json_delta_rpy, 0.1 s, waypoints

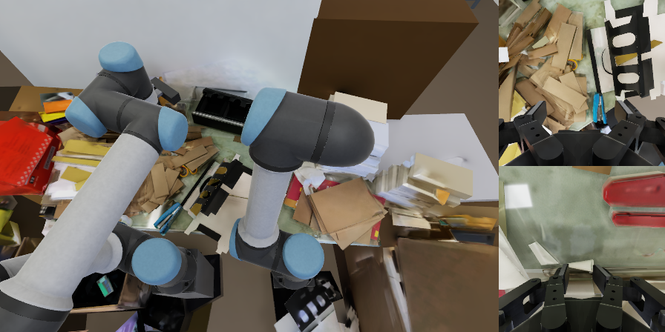R 453 -333 25, -4 -44 -90, 99 -11 0, 32. L 333 198 311, -1 -2 -100, -67 -74 2, 85. Camera -120 -41 962, 47 -2 -88, -4 -100 1

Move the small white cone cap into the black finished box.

{"right": {"position": {"x": -1.4, "y": 0.7, "z": -1.6}, "rotation": {"roll": 0.0, "pitch": 0.0, "yaw": -0.1}, "grip": 0.00}, "left": {"position": {"x": 0.0, "y": 0.0, "z": -0.1}}}
